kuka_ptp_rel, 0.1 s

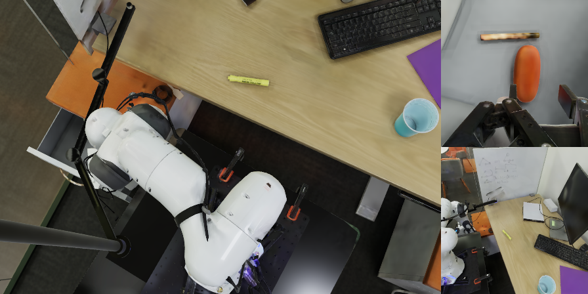R joints 81 95 -1 -76 -122 168 -99, 475 -66 390, 24 -23 -94, 47 -82 32, 54. Camera -2 66 2156, 11 -19 -98, -87 -49 0

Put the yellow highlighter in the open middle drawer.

PTP_REL {A1 -1.62, A2 -0.96, A3 1.48, A4 -0.88, A5 -3.43, A6 0.68, A7 2.01}
GRIP(53.9)
